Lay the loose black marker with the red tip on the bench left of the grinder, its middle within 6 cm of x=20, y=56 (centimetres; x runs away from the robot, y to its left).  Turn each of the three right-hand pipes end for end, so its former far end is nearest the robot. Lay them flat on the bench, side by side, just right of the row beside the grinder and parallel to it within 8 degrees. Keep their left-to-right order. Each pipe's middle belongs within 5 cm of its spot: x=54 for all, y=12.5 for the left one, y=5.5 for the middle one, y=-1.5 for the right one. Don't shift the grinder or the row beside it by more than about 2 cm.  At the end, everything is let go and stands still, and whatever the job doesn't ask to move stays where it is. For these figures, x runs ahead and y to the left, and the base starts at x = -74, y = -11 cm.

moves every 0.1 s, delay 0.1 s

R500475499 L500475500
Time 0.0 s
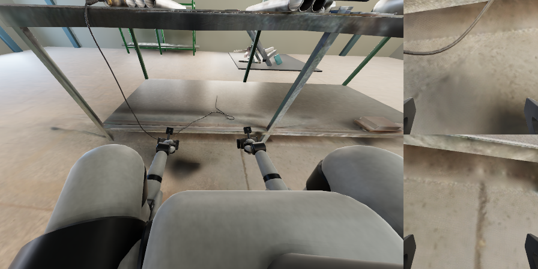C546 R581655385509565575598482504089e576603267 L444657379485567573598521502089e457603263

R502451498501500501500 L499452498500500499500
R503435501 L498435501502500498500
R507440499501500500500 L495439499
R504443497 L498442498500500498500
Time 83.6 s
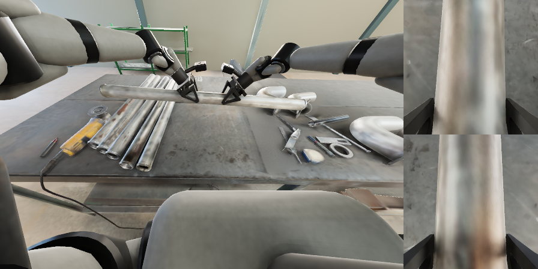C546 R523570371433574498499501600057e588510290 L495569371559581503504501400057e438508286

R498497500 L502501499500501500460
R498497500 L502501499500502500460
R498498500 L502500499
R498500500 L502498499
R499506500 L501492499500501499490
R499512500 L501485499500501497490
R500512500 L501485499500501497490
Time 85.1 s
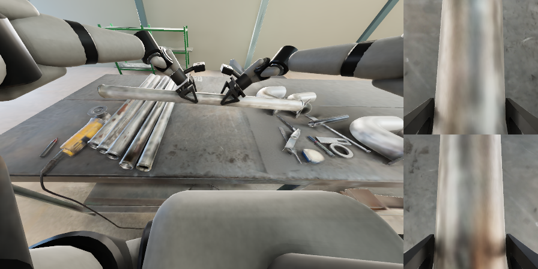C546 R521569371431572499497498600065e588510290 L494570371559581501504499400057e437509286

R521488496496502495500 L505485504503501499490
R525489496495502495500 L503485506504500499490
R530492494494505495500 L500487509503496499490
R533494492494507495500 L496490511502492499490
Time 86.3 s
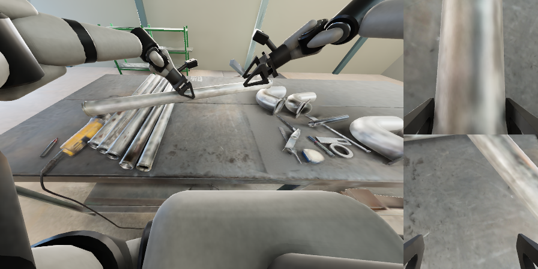C546 R541545364432570519522495597075e597498269 L487570380558578522545492411057e437509286

R517524493493504496500 L481499524500479499490
R514525495493503496500 L481501523500479499490
R513526495493503496500 L481502523501479500490
R513526494493503496500 L480505524503479501490
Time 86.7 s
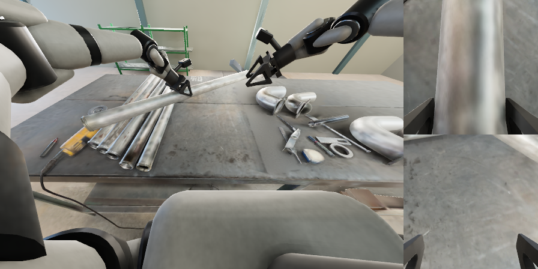C546 R543545363432570522525495597075e598498266 L482571388552578536568489427057e438511289

R514525495493503496500 L479507523504479502490
R509517496495501498500 L480508523504479503490
R506511498497501499500 L480508522504479504490
R504507498 L480507523504479504490
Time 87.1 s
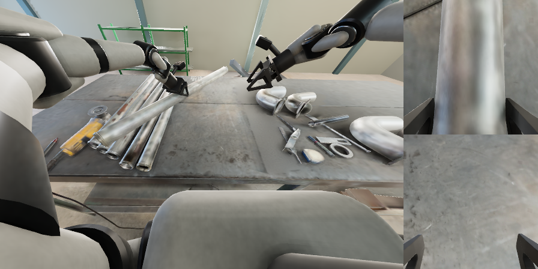C546 R545549363434573520527498596075e598498267 L475576395538577551586491450057e439515291

R503503499 L481506523504479504490
L486499518504487504490
L488497516505490504490
L490497516504489503490
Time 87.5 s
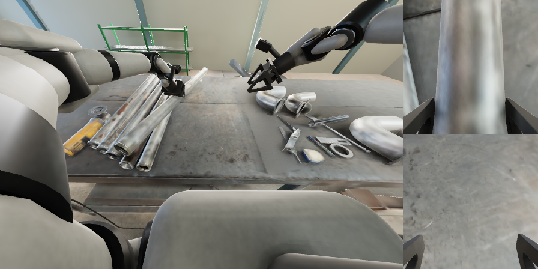C546 R546550362435573520528499596075e598499267 L468581401522578559596494472057e441519295

L488499518505487504490
L489496514504492504490
L490495511504494504490
L490494511503493504490
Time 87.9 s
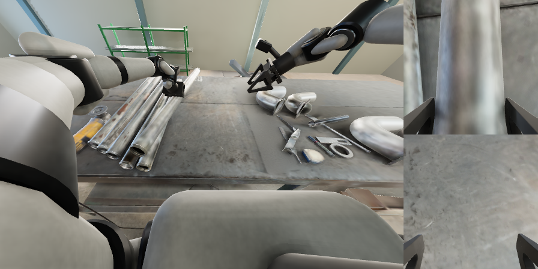C546 R546551362435573520528499596075e598499267 L467583404514577562599496484056e443522298

L488495512503492504490e514493504
L489495511504493504490e515491503
L490493510504495506490
L492490511504495505490
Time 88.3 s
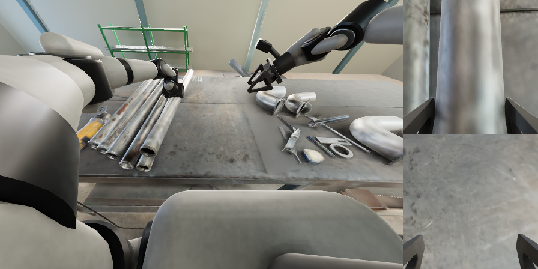C546 R546551362435573520528499596075e598499267 L464586406507578562600496494056e447522299

L490488511504495505490
L492489508504497504490e509492501
L491491506504498504490e507492499
L490491504503499505490
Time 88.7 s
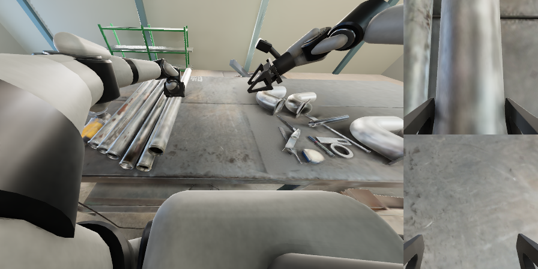C546 R546551362435573520528499596075e598499267 L465586408504577563600496498056e450522300

L492488506503500504490
L492487506503500505490
L492489505503500504490
L495493502502500502490
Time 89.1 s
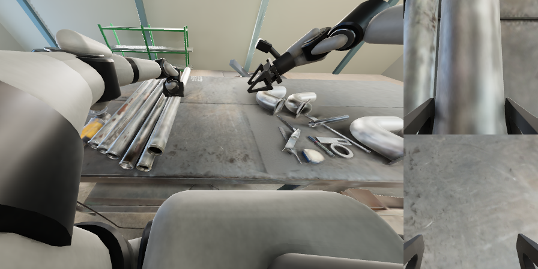C546 R546551362435573520528499596075e598499267 L464584408502576564600499498056e451521300

L496498501
L496502499
L498502499
hold
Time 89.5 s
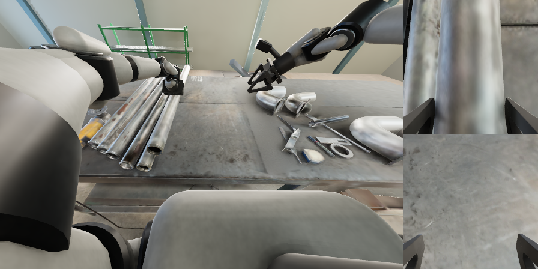C546 R546551362435573520528499596075e598499267 L463583409501575566600500498056e451520300

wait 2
L499515499
L499530499
L500541499
L503545497
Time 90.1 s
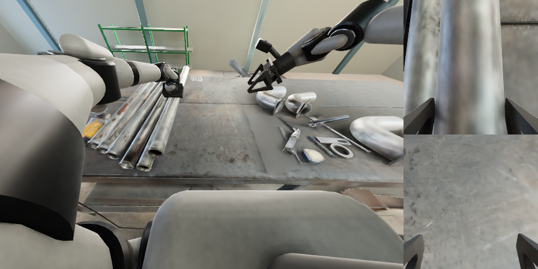C546 R546551362435573520528499596075e598499267 L461589409500575566600500499056e451523301

L504540499e510514506
L506534501e512512506
L508525502
L508520503
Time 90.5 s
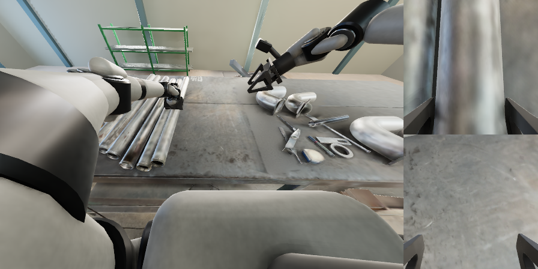C546 R546551362435573520528499596075e598499267 L460606408500576565600501499056e452530303

L504517502
L502517501
L502512501
L501507501e509501502
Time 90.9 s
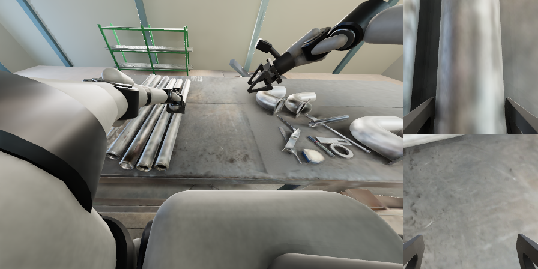C546 R546551362435573520528499596075e598499267 L462612409501576565600500498056e454533304

L503504500501500500514e509498501
L502502500501499500510
L504496499500500499509
L502510487493500499500
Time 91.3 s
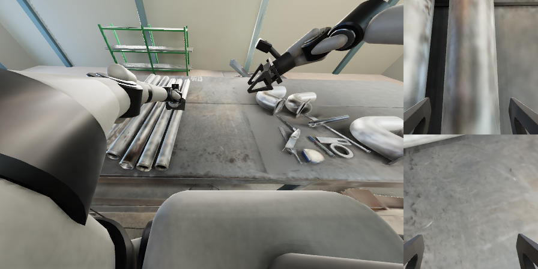C546 R546551362435573520528499596075e598499267 L461604413500570572600501499064e456531304

L503508480491500499500
L503497478491500499500
L501480476493500501500
L498473473493500501500
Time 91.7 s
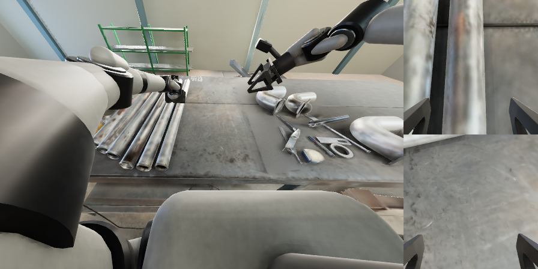C546 R546551362435573520528499596075e598499267 L463592413502569572600499498064e454524301

L496481472492500501500
L495489474492499501500
L496512478491499501500
L498530482490500501500
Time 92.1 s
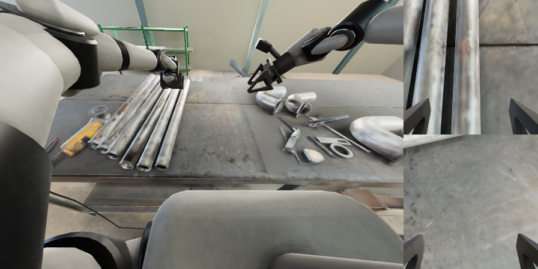C546 R546551362435573520528499596075e598499267 L463571408501568574600500498064e450512295

L498541484490500500500
L498540485490500500500
L498540485490500500500
L498539485491500500500
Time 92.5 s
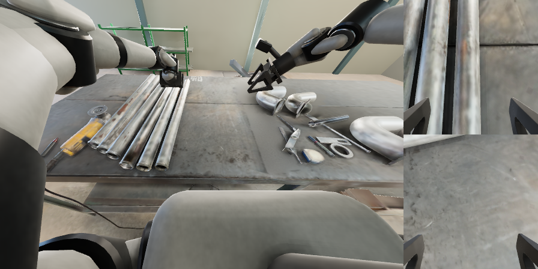C546 R546551362435573520528499596075e598499267 L463571407501569573600500498064e450511295

L499529489493500500500
L503513494496500500500
L500503498
hold
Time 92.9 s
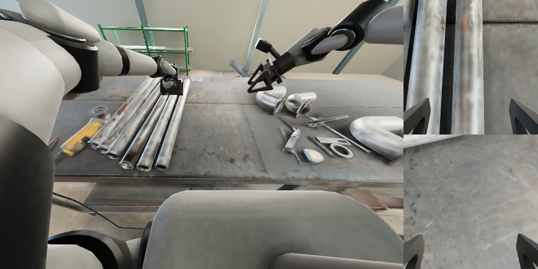C546 R546551362435573520528499596075e598499267 L462580404501574567600500499064e449513295

hold
hold
hold
hold
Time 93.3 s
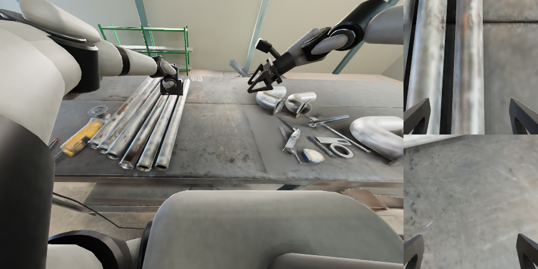C546 R546551362435573520528499596075e598499267 L462580404501574567600500499064e449513295

hold
hold
hold
hold
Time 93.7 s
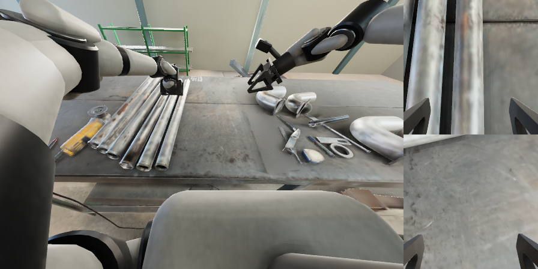C546 R546551362435573520528499596075e598499267 L462580404501574567600500499064e449513295

hold
hold
hold
hold
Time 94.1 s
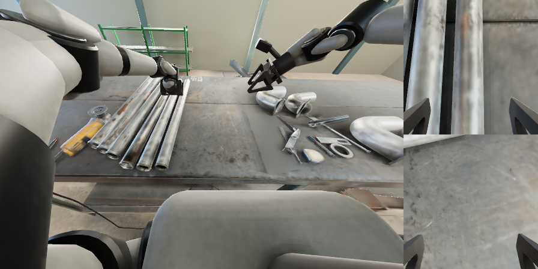C546 R546551362435573520528499596075e598499267 L462580404501574567600500499064e449513295

done
